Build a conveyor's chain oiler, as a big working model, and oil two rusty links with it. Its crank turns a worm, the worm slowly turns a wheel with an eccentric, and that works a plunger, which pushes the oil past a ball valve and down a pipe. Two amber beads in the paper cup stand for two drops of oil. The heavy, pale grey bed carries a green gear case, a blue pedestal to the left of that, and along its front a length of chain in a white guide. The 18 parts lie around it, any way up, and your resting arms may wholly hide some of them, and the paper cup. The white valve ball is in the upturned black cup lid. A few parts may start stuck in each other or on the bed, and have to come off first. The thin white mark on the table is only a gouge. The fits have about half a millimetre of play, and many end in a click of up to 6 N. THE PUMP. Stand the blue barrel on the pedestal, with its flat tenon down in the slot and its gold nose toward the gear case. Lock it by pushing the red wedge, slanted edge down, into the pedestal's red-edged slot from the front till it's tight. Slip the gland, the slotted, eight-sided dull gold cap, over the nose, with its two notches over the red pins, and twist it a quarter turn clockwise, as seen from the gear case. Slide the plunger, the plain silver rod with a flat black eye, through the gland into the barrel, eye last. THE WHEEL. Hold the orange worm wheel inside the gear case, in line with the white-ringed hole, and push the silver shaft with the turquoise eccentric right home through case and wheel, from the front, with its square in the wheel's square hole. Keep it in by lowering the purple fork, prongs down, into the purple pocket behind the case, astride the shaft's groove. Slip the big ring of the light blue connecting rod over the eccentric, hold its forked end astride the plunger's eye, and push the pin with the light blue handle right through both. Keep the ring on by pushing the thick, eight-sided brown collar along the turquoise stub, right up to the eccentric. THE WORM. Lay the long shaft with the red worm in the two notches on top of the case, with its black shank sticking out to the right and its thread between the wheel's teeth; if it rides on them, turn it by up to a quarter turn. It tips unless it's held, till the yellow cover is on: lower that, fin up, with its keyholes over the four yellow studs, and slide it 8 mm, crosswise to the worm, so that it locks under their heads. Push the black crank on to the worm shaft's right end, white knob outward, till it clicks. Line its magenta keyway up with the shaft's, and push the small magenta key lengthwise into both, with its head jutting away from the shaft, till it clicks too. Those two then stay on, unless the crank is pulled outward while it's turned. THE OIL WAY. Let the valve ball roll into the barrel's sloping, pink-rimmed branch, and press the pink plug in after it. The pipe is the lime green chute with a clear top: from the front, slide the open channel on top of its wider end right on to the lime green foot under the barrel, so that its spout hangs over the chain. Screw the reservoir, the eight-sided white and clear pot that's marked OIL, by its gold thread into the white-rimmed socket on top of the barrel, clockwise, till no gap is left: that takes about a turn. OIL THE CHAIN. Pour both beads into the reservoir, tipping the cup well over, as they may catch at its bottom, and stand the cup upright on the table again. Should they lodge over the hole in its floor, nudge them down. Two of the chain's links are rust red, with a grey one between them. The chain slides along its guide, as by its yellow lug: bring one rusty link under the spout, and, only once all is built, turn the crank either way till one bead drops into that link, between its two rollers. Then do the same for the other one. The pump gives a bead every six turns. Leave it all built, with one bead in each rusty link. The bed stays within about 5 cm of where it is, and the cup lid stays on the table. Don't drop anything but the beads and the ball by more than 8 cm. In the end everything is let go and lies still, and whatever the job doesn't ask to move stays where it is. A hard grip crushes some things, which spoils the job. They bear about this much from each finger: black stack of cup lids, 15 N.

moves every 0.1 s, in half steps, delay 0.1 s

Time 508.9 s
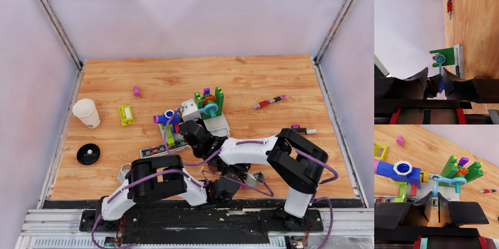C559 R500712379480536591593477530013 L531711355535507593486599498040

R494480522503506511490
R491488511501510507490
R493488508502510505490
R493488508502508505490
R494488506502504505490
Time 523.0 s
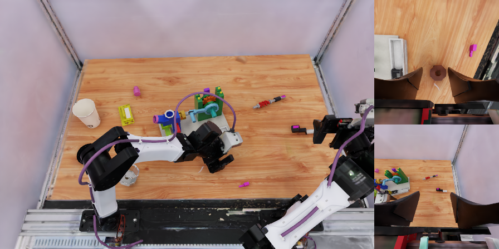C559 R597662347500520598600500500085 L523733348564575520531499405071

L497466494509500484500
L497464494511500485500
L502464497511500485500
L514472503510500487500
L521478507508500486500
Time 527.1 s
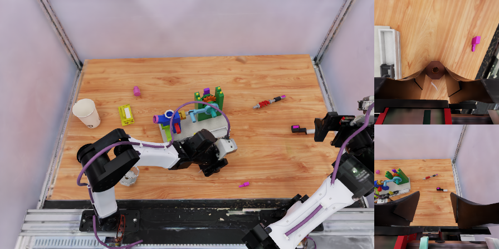C559 R599661348501524597600505498085 L521736345566572521532499405051

R524526523472512530500 L509400526527510501490
R519522522471514527468 L513408535535514504490
R521520528470514529468 L506430538542516507490
R523520541463516532476 L503446543547520515490
R528526548460518535500 L505450549553522516490
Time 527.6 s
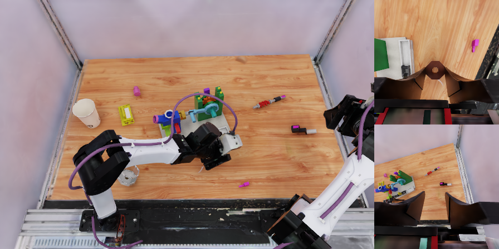C559 R604665355500543591596524489054 L522727349562573527526514404051

R527540554454522536500 L509452553555522517490
R523542557455524534500 L510458556555522520490
R517540560456526530500 L511466554554522522490
R516536564455526527500 L511470554555520524490
R514544570455528523500 L510470552553520523490
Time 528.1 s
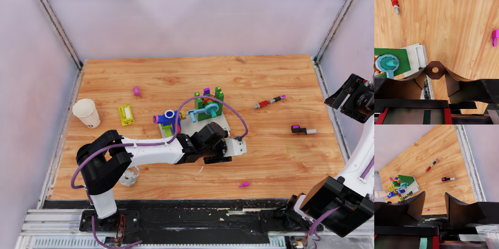C559 R609671368496565576587539471054 L522724356556573539510541409051

R510552572455528523500 L514464552553520521490
R504546550463524516500 L520458546544516511490
R499544550467526514500 L521454544542514510490
R498544552469526510500 L522454542541514509490
R494542559470524508500 L523456541541512509490
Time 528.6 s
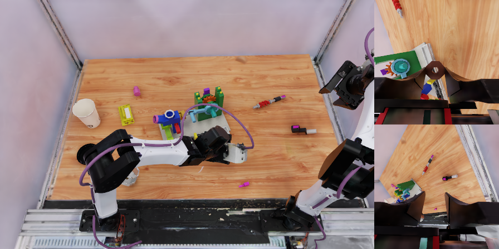C559 R611679381496581559577540450054 L521726362548572549492560420051

R491554564468524507500 L521458540538512510490
R489560560468526505500 L520458539538512510490
R486562561468526505500 L521456537538512510490
R488546541476520502500 L519454531531510506490
R487550539477520501500 L520456530531508506490
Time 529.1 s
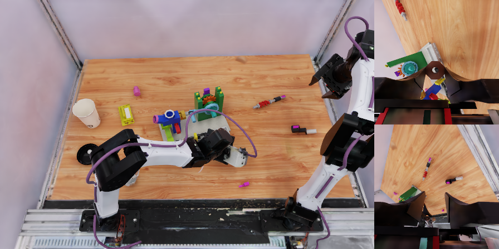C559 R609689395498590544568533435054 L522726366544569557478570432051

R484554537476522498500 L520454530532508509490
R480558551476524498500 L521454532534510510490
R479554541479518497500 L519458527528508507490
R478562536479520497500 L517458528530508508490
R478562531478522494500 L517456528532508509490
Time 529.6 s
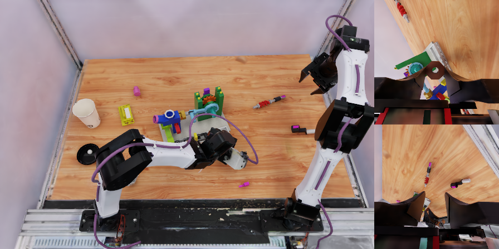C559 R606699405502594533560526425054 L522725369540567563467574442051

R474564543479524493500 L518454529533508511490
R477556533482518495500 L517456526528506507490
R474566526481518494500 L517456526529506510490
R475566520480520491500 L515454527531506511490
R472570533482522487500 L515454527532508513490
